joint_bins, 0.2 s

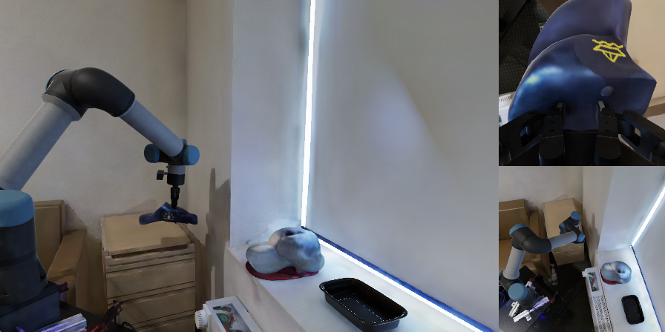R joints -185 -51 85 -122 -85 -134, 696 96 175, -2 8 -100, 78 63 4, 33. Camera -384 -817 548, 88 45 -13, 45 -89 2

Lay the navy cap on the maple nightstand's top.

141 142 108 131 133 141 1
